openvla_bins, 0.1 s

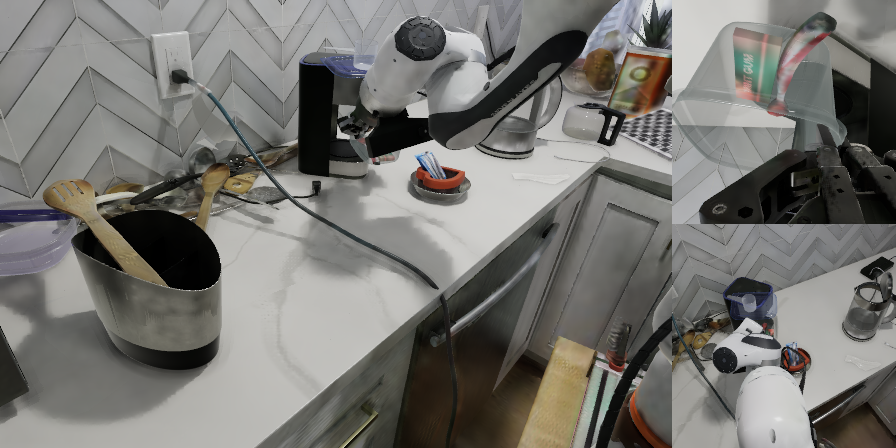R 49 -195 951, -20 19 96, -91 31 -26, 4. Camera 455, 5 -85 -52

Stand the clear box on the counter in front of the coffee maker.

128 128 128 128 128 128 0
